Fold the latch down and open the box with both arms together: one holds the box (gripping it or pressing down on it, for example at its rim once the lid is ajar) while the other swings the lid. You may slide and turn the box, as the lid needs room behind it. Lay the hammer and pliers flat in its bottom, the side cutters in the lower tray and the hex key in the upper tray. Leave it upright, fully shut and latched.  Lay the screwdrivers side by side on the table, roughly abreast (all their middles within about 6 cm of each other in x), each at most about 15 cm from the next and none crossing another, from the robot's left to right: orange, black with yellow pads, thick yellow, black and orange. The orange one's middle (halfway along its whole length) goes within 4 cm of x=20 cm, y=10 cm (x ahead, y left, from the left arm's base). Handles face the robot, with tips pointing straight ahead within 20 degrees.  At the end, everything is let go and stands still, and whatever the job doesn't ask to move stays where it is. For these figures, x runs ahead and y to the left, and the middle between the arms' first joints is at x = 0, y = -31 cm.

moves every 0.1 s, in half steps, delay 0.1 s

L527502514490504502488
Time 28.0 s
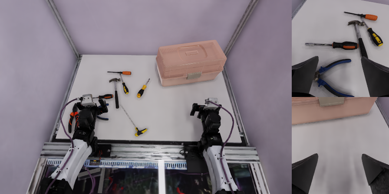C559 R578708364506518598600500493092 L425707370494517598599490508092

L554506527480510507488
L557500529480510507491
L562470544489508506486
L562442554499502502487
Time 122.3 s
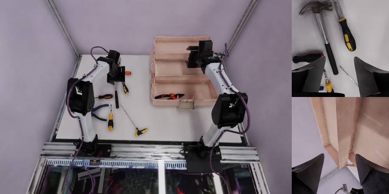C559 R559670429501558581497581442066 L454710408508592537600492499062

L459508515495478513500
L467504512495482513500
L469504511495484511500
L470502514495486511500
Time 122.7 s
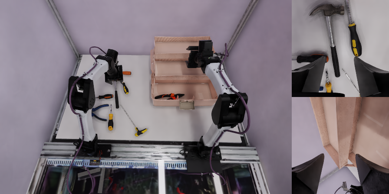C559 R559670429501558581497581442066 L449712411502594535599494509062

L467504512495486511500
L467504510495486511500
L473502506496490509500
L479500504498492510500
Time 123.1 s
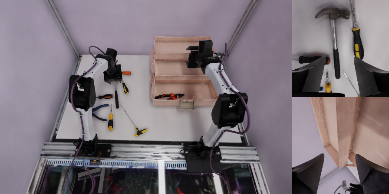C559 R559670429501558581497581442066 L447713413500594534599495513062

L482498501498494510500
L484496502499496508500
L484496502499496508500
L486496503499496508500
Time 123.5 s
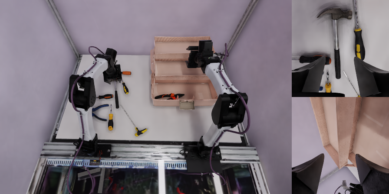C559 R559670429501558581497581442066 L447713413499594533599496515062

L486498503499496508500
L489500500499498506500
L493502497
L496502498
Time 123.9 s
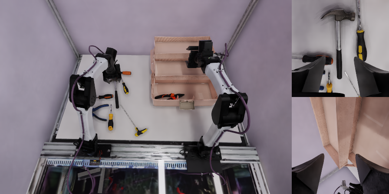C559 R559670429501558581497581442066 L445713413495594533599499516062

hold
hold
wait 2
L498528506498500499491
L495554511498500499491
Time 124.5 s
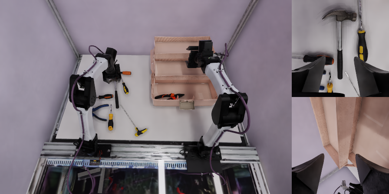C559 R559670429501558581497581442066 L445713413495594533599500516061

L492580518498500499488
L491600520500500500494
L496592520501500498495
L500574520
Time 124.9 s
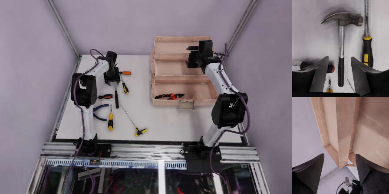C559 R559670429501558581497581442066 L443723414494595530598501518049

L504556521508502497500
L504548517508504497500
L505536513505504498500
L505526509
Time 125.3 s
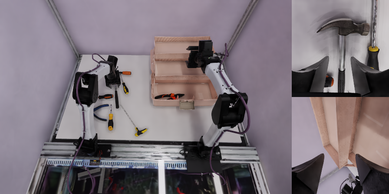C559 R559670429501558581497581442066 L443731416494595531598501518048

L504516506
L505512504
L505512504
L505512504
L505512504503502499460
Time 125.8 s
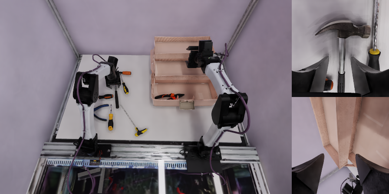C559 R559670429501558581497581442066 L443732416494595531598500518048

L503512503503502499460
L503512503503502499464
L501512498500502500489
L501512498500502500489
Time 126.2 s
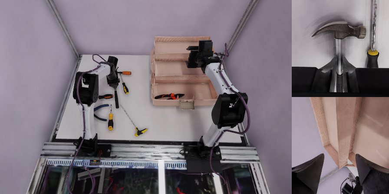C559 R559670429501558581497581442066 L443732417494594532598500518012

L501512498500502500489
L501488498
L502466496
L502440494
L504414491
L504392486
L507372490
L506380496510502498490
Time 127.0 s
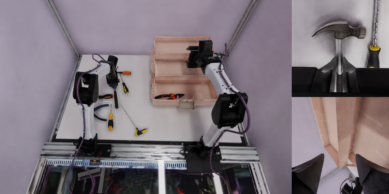C559 R559670429501558581497581442066 L443730415493596528598501518012

L504396500512502498490
L504414502512502498490
L505430504510502498490
L504434506510502498490
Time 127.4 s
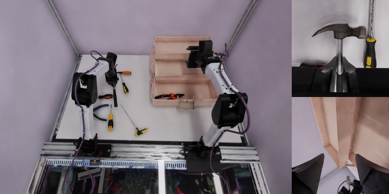C559 R559670429501558581497581442066 L443724414493596528598502518012

L505434509512502498490
L507436509512502497490
L505450509510502498490
L502472505505502498490
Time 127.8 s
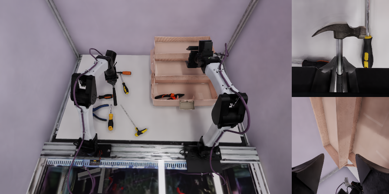C559 R559670429501558581497581442066 L443718415494595531598500518012

hold
L501518494
L501520494
L502520496
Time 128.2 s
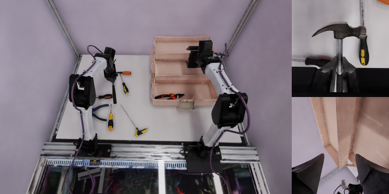C559 R559670429501558581497581442066 L443713415494594534598499517012

L502520496
L502520496
L500520496
L500518496
L500518496
L501516498
L499510502
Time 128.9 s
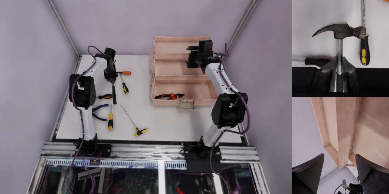C559 R559670429501558581497581442066 L443715414494594532599500517012

L501502503
L502498505
L503496503
L501496503
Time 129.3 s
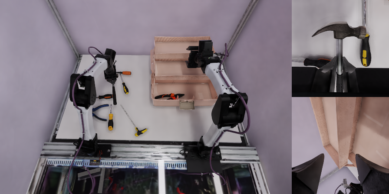C559 R559670429501558581497581442066 L443716415494595532599500517012

L499496502
L499496502
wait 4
L509498480500512500490
L519498460499524502490
L529498436497540503490
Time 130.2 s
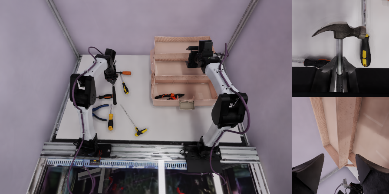C559 R559670429501558581497581442066 L443717414495595532599500516012

L541484424497552501490
L553466427503560497490
L554464429506562496490
L551470430505562498490
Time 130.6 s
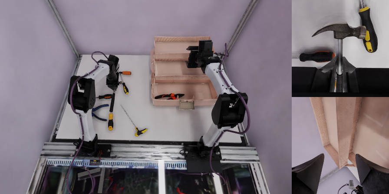C559 R559670429501558581497581442066 L447720402500596526600502494012

L550480428503562499490
L552486429501562498490
L554488429501562498490
L555486432502562496490
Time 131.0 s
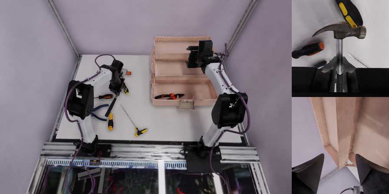C559 R559670429501558581497581442066 L454718391507597524594501466012

L556486435502562496490
L558486435502562496490
L559488438502562496490
L561490437502562496490
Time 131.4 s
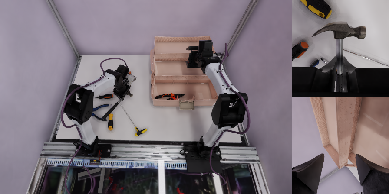C559 R559670429501558581497581442066 L462718381514597520580501440012

L560492436500562496490
L561492439500562496490
L559492438500562496490
L559492438500560496490
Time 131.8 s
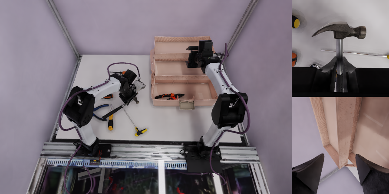C559 R559670429501558581497581442066 L470719373520597514559500419012

L560492436498560495490
L561492439498560495490
L561492439498560495490
L562494441498560495490
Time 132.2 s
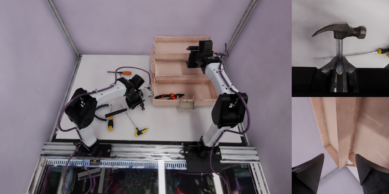C559 R559670429501558581497581442066 L480719365525597508534499406012

L564494442498560495490
L568496448496560494490
L572496452495560496490
L578496459495562496490
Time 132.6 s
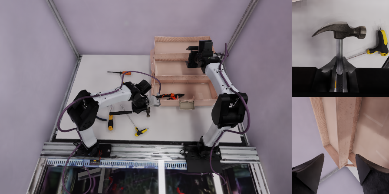C559 R559670429501558581497581442066 L488719358528596501506499400012

L580498460496562494490
L580496460496562494490
L578498459494562493490
L580504460493562495490
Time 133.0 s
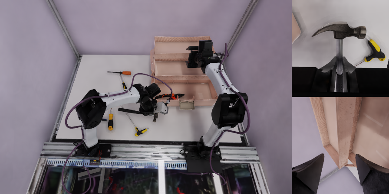C559 R559670429501558581497581442066 L500719354530595493477500403012

L578512459493562495490
L556540465494546498490
L532564470494532498490
L511568479494516498490
